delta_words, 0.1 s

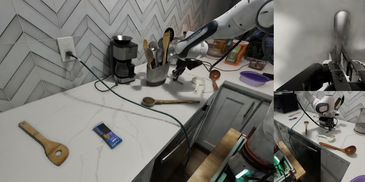R 315 453 891, -10 99 11, -75 0 -66, 11. Camera 468, 3 54 84, 100 -6 0

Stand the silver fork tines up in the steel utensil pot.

R down 4 tipaway 0 close 11
